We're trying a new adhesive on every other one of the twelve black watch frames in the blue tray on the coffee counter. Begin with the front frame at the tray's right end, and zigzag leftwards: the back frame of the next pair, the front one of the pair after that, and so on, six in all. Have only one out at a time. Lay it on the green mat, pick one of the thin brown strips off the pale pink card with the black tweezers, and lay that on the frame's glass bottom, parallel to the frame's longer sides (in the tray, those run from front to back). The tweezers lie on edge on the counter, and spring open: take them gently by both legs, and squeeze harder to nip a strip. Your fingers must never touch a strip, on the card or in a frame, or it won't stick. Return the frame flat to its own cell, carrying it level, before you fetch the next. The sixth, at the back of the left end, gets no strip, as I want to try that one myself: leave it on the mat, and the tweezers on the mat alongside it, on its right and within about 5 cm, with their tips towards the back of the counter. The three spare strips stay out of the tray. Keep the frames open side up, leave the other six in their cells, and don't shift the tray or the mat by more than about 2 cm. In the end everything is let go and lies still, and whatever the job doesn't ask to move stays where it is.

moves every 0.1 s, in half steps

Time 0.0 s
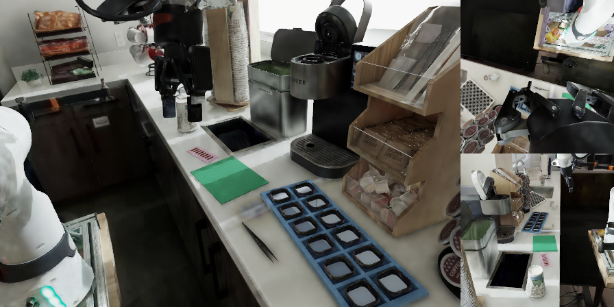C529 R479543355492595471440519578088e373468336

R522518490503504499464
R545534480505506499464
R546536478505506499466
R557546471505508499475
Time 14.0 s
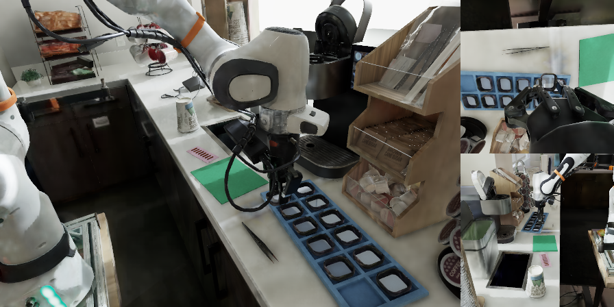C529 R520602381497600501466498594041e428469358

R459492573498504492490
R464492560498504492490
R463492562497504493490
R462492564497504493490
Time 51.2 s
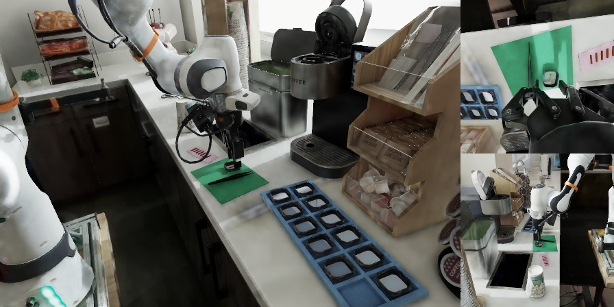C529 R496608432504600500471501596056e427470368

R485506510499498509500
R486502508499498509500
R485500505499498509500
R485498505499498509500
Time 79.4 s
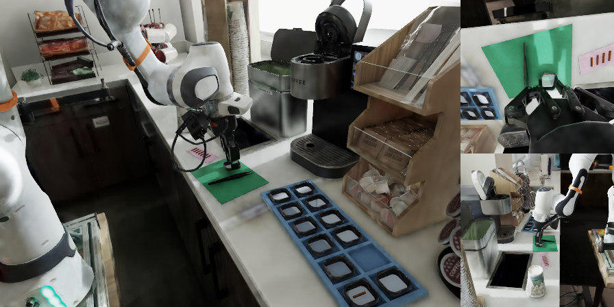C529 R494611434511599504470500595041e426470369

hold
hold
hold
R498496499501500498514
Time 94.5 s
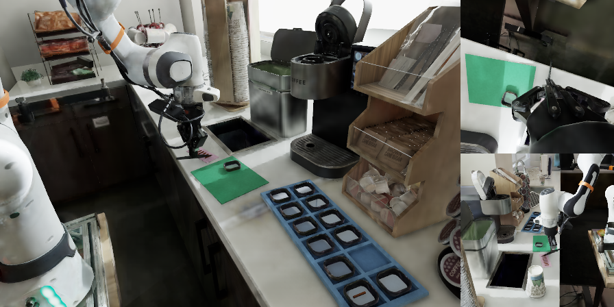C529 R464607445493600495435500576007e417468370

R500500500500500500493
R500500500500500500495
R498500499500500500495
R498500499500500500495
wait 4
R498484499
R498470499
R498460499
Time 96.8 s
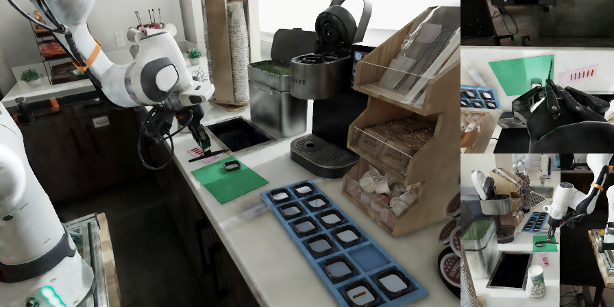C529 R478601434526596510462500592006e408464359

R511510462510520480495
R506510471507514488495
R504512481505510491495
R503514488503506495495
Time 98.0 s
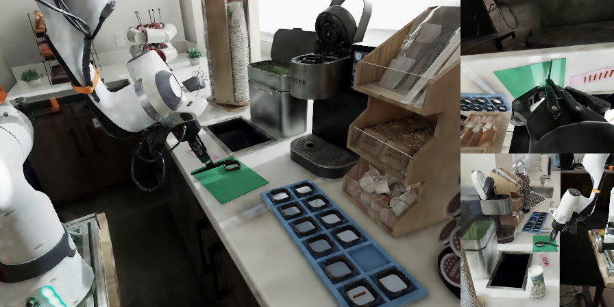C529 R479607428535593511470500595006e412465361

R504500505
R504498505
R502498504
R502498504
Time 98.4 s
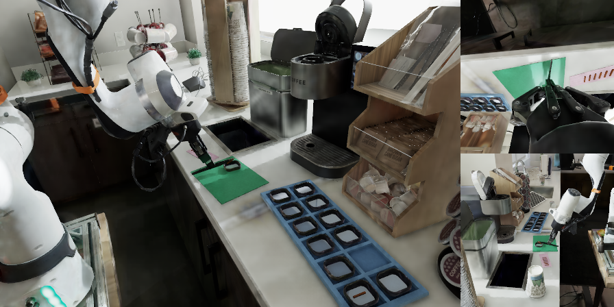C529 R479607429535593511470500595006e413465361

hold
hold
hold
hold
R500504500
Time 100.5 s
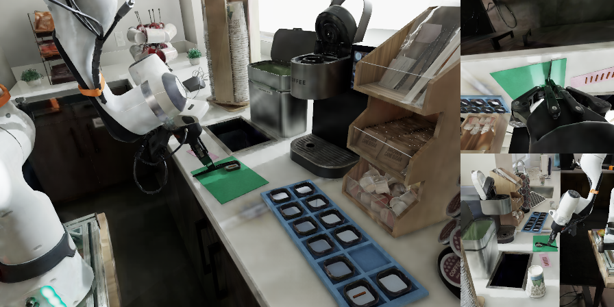C529 R479609429535593511470500595008e416466362

hold
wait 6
R500490500
R500480500
R502472497
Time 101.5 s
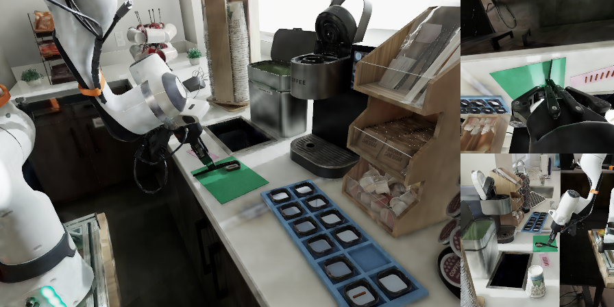C529 R480609429535593512471499596007e416466362

R501466494
R511468478498498503500
R520474463496498507500
R532484447494496510500
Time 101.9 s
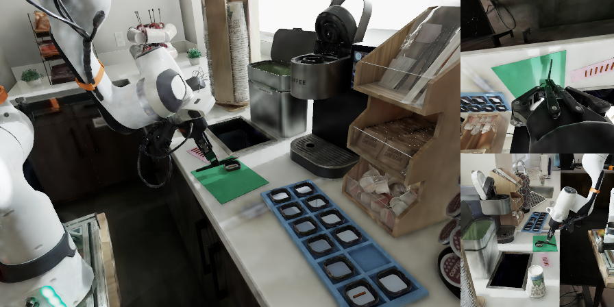C529 R482606429533594512471498596007e413465361

R535492442493496512500
R531500444491496511500
R515500460492496509500
R508508467493496508500
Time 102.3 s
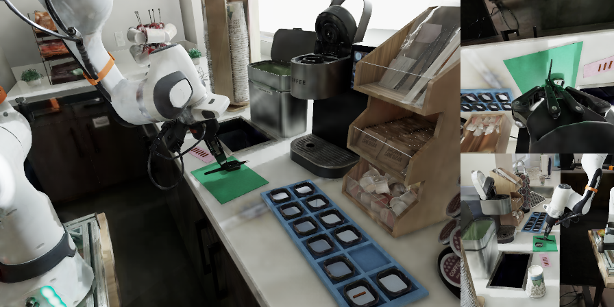C529 R490605422529595511471498596007e414465360

R504512474493496508500
R504516474492498509500
R504516477492498509500
R501518482493498508500
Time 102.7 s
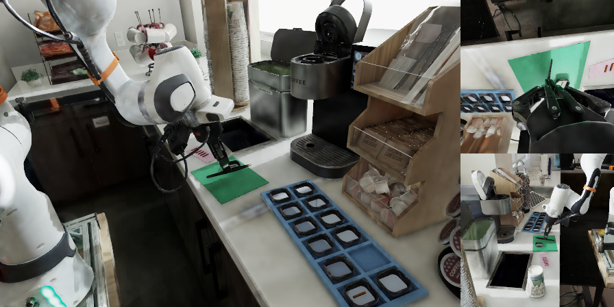C529 R491607420527596510470498595007e415465360

R501520487494498506500
R499520490494498506500
R501520491495498504500
R501518491495498504500
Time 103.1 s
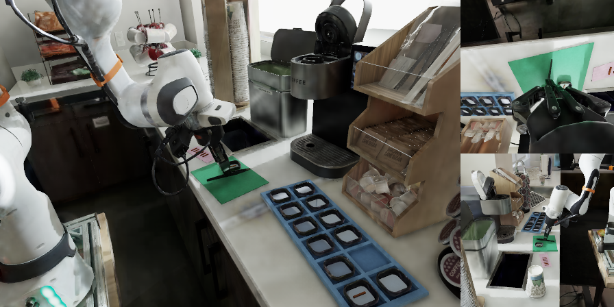C529 R491609419525596509470499595007e417466360

R502512492
R501508494
R501504494
R501502494
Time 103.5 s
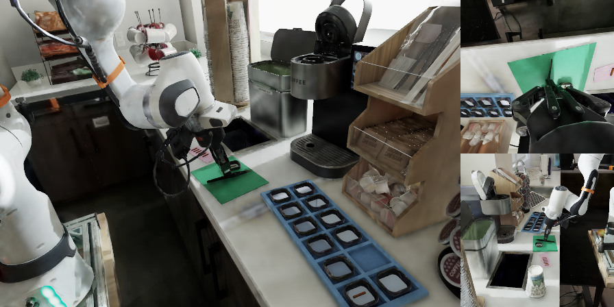C529 R491610419524597509470499595007e418466361

R501502494
R500502493
R500502493
R499502495
R498502496
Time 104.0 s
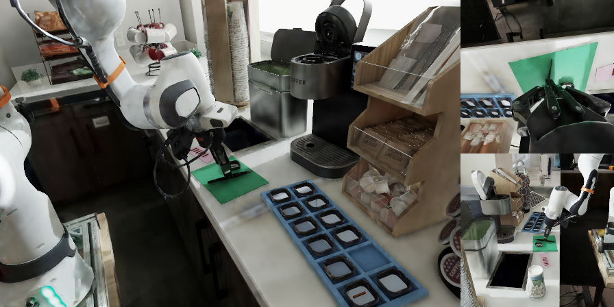C529 R491610418524597509471499596007e418466361

hold
hold
R500498500500498500516
R500496500500498500516
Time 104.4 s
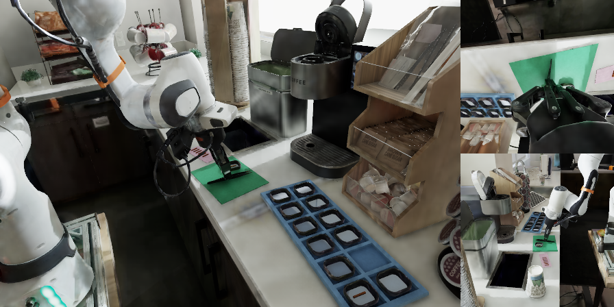C529 R491611418524597508470500595009e418466361

R500496500500500500514
R500494500500500500506
R498482499
R498468499
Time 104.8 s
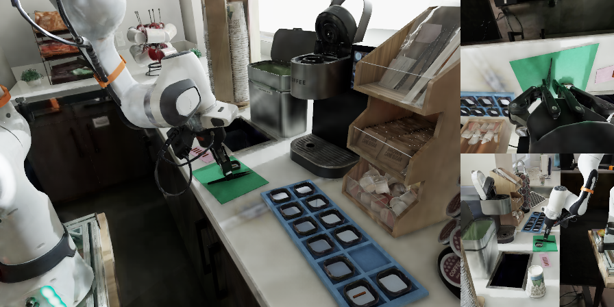C529 R491610418524597508468500595024e418466361

R497458501502502501532
R495452504502502501532
R498458520500502504530
R500466535498502508521
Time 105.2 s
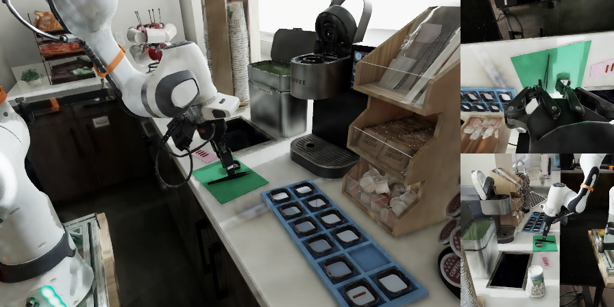C529 R492605420522597507468500595047e415465360

R504482551497502512513
R506494560499502513500
R506508560498500515500
R505514547499500513500
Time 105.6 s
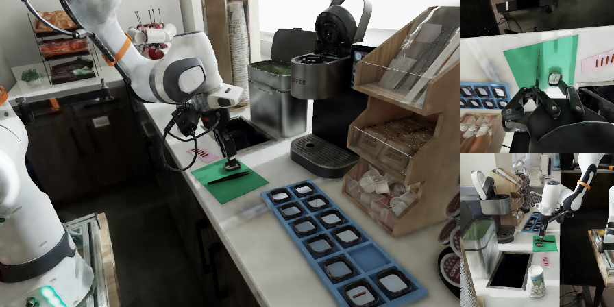C529 R493603426519598505468501595056e416466362

R502522539500502512500
R502524532501502510500
R500522528502502508500
R498520527502502508500
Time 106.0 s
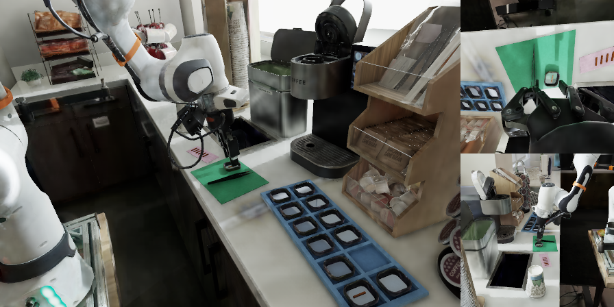C529 R494606430515599504467501594056e421468365

R498516527500502507500
R496516523500504507500
R497518521501504505500
R495516516502504504500
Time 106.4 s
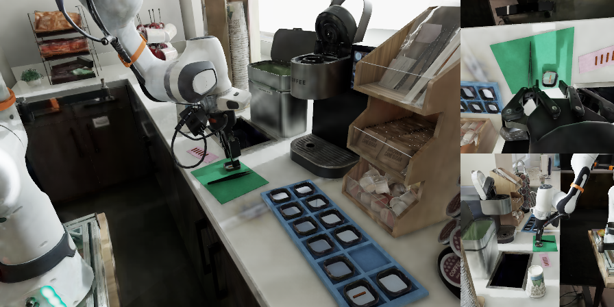C529 R495608432513599503467501594056e424469367

R496512511502504504500
R497506510502504504500
R497502510
R496500507
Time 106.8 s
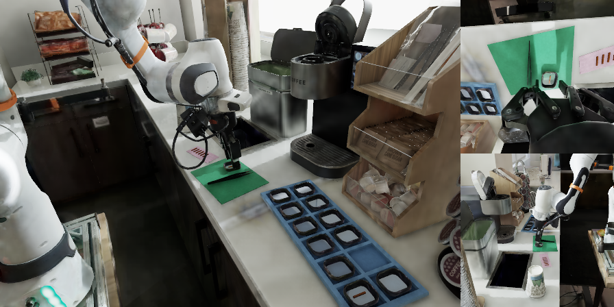C529 R495609433512599503466501594056e425469367

R494502506
R494502506
R495502504
hold
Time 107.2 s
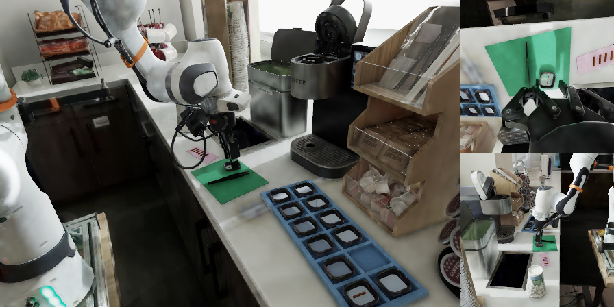C529 R494609434511599504468500595056e425469367

hold
hold
hold
hold
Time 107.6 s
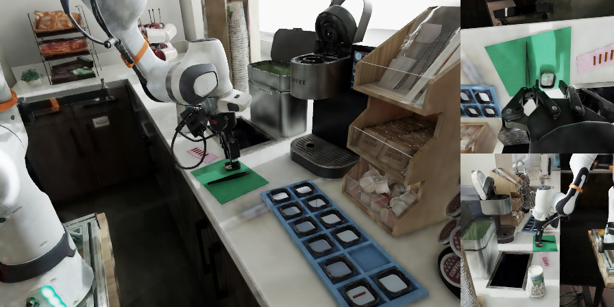C529 R494609433511599504468500595056e425469367

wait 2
R500504500
R500508500
R500512500
R502514501
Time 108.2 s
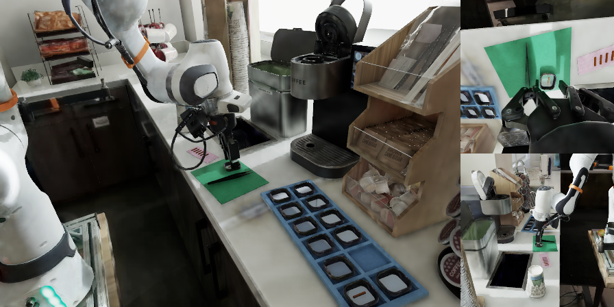C529 R494610433510599504468500595056e426470368

R503514502
R503512502
R506508501
R506504501
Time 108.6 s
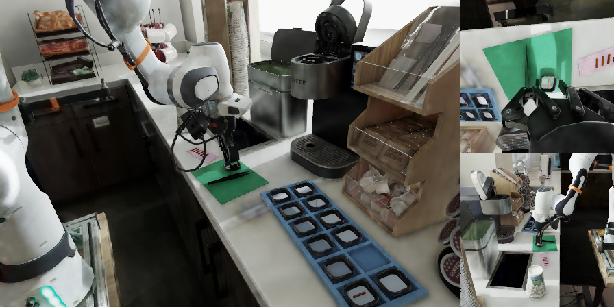C529 R493611433509600503468500595056e427470368

R508502502
R508500502
R508500502
R506502501
R504502500
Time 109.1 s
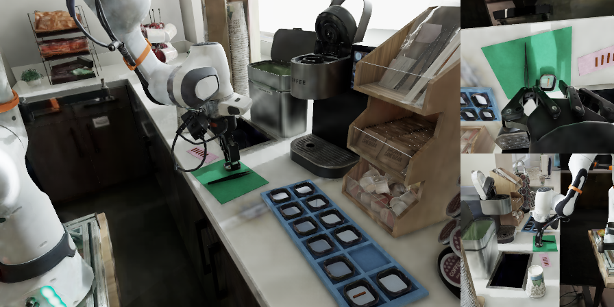C529 R493611434510599504468500595056e427470368

R504502498
hold
hold
hold
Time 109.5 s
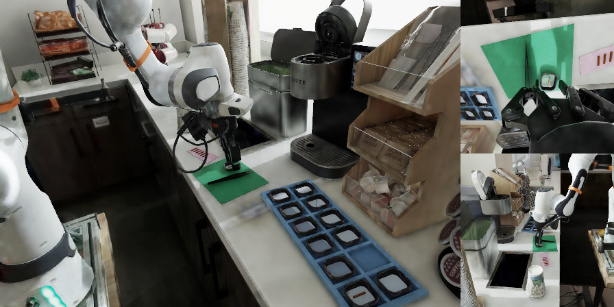C529 R494612434511599504468500595056e427470368

hold
R496500500
hold
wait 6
R501498498501502498460
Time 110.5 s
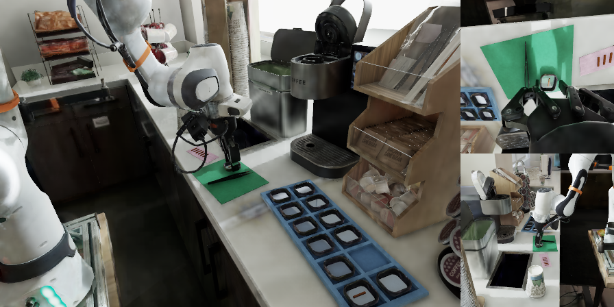C529 R494612434511599504468500595055e427470368

R501498498501502498460
R498498499500500500460
R498498499500500500460
R498498499500500500460
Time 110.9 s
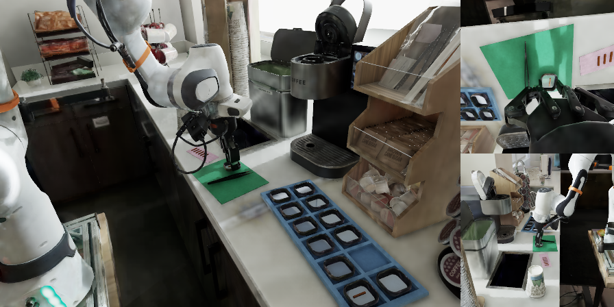C529 R494612434511599504469500595041e427470368

R498498499500500500460
R498498499500500500460
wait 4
R500480500
R502462501
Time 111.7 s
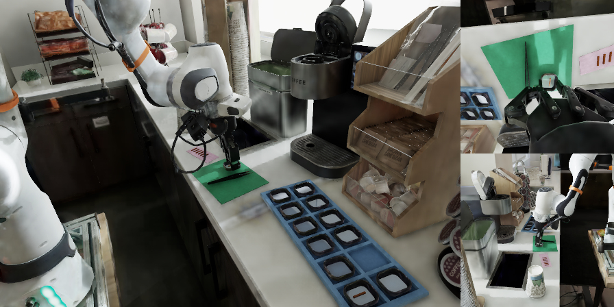C529 R494611434512599505469500595041e426470368

R501448498
R498442496
R500450484
R507460472497498505490
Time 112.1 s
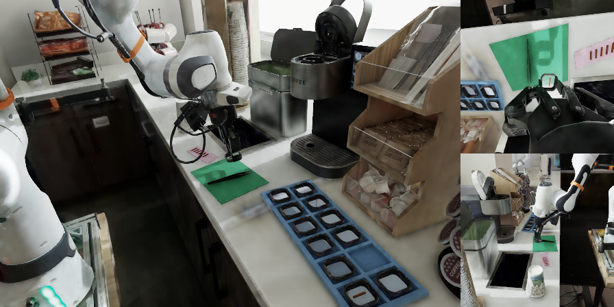C529 R496603433514599505470500595041e422468365

R523476451497498505490
R538490429499498506490
R537498431499498506490
R540502426499498506490
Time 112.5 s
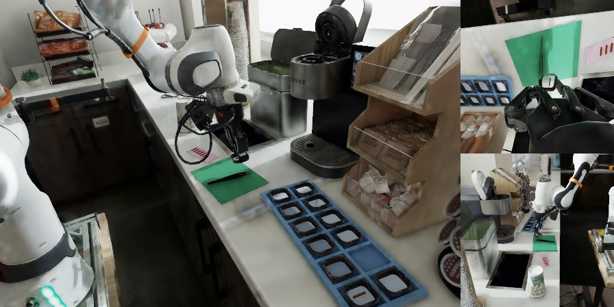C529 R501601425514599504470500595041e420467363

R541502427499496506490
R545500424499496506490
R534500443500496504490
R535500442501496505490
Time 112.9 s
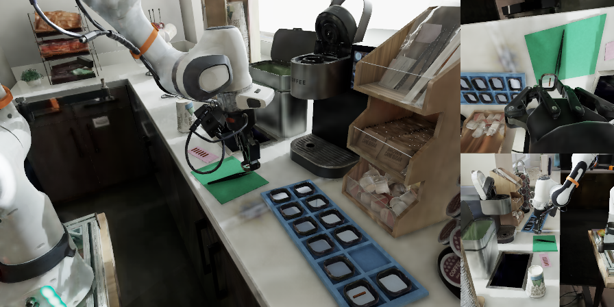C529 R508601414514599503470501595041e421467361

R539500439501496505490
R549498429
R540498445
R544498445
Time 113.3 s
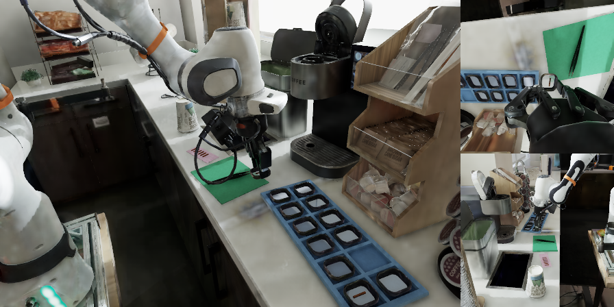C529 R514601404513599503470501595041e422467359

R547500444
R555502435
R545504448
R549506445501498505490
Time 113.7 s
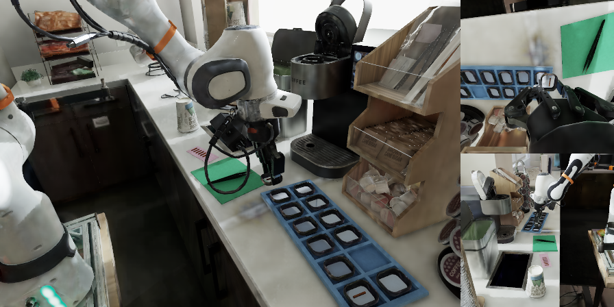C529 R520600395515599503470501595041e423467357

R552510445500498507490
R560510435500498507490
R549512450502496508490
R551514446502496508490
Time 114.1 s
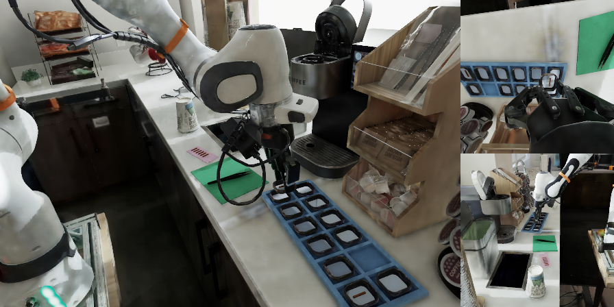C529 R526599386515599503470502595041e425468356

R553514443502496508490
R561512434503496507490
R551512449503496507490
R553514446503496507490
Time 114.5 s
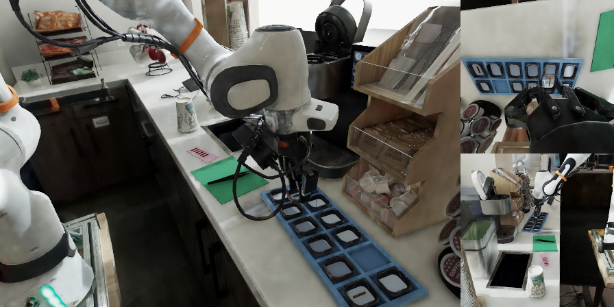C529 R533599376515599503470502595041e429469355

R554514444502496508490
R561514434502498508490
R551514449502498508490
R553514446503496507490
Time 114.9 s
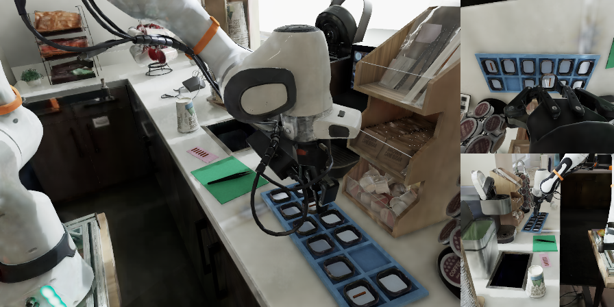C529 R539599367514599502470502595041e432470353

R557516443503496507490
R563514433503496507490
R552516447503496507490
R553518446503496507490
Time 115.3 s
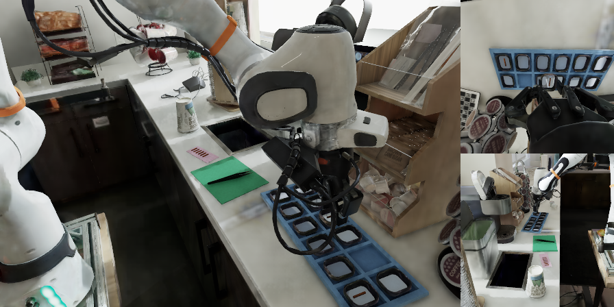C529 R546599357514599502470503595041e437472352

R555520447505496508490
R554520448505496508490
R552526447506496506490
R547532456504496505490
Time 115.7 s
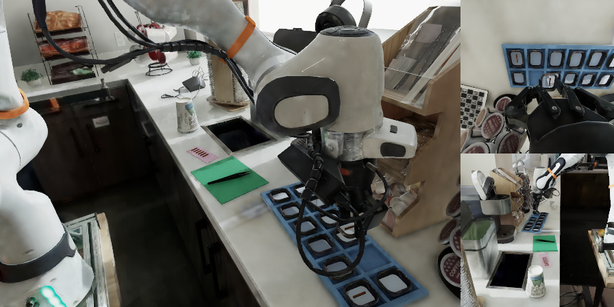C529 R552600349514599502470502595041e442475350

R540536464504496505490
R532534477505496508490
R528534484506496506490
R523534488506496506490
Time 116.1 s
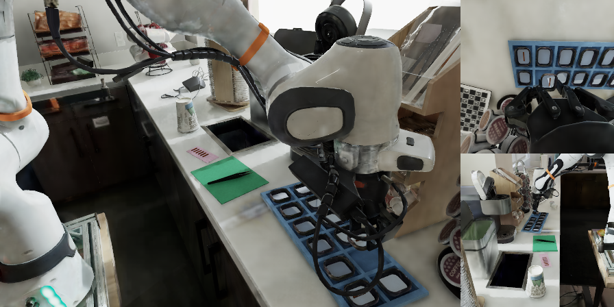C529 R555602345514599502470503595041e445477349

R520532491504498505490
R520532491504498505490
R519530492504498505490
R517532494505496503490
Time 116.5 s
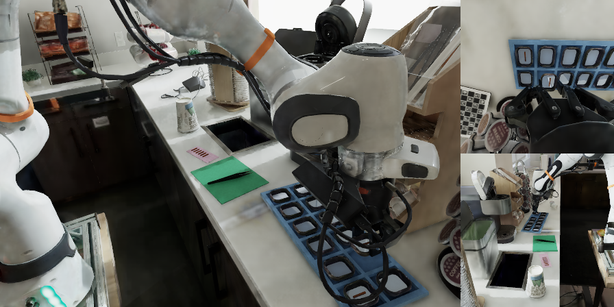C529 R556605344513599502470502595041e447479349

R515534495505496503490
R514530497505496503490
R515524498505498503490
R517520499
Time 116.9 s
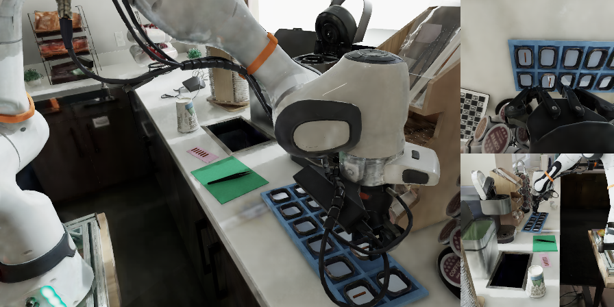C529 R556607343512599502470502595041e449480349

R517516499
R514516499
R513516498
R510516499
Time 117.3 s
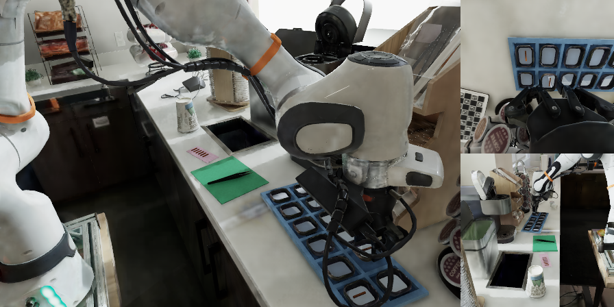C529 R557608343512599503470501595041e450481348

R507512500
R503506502
R500500504
R497496505
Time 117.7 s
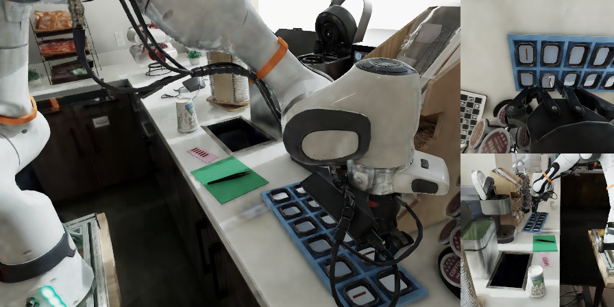C529 R558610343511599504469500595041e452482348

R496494502
R496496502
R496496500
R496498500
R496496500
R496496500
R496498500
R496496500
R496500500
R496504500
R496510500
R496512500
